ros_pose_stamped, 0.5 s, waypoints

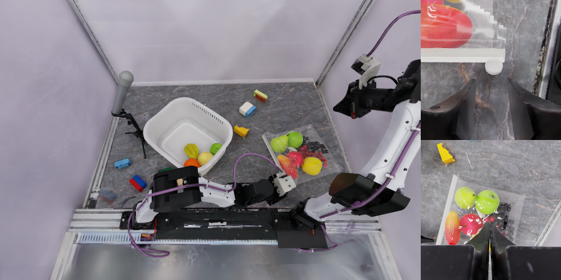R 301 -374 341, 67 41 -62, 51 -86 -2, 0. L 112 -245 54, 30 -88 -35, -95 -32 0, 35. Camera -112 15 853, 50 3 -87, 1 -100 -3
right_pose: {position: {x: 0.3015, y: -0.3736, z: 0.3406}, orientation: {x: -0.869, y: -0.235, z: -0.417, w: 0.124}}
right_gripper: {position: 0.0000}
left_pose: {position: {x: 0.1117, y: -0.2448, z: 0.0544}, orientation: {x: 0.669, y: -0.479, z: 0.463, w: 0.329}}
left_gripper: {position: 0.0352}

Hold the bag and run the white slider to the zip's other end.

right_pose: {position: {x: 0.3013, y: -0.3728, z: 0.3396}, orientation: {x: -0.868, y: -0.239, z: -0.417, w: 0.124}}
left_pose: {position: {x: 0.1072, y: -0.1889, z: 0.1224}, orientation: {x: 0.665, y: -0.473, z: 0.468, w: 0.338}}
left_gripper: {position: 0.0358}
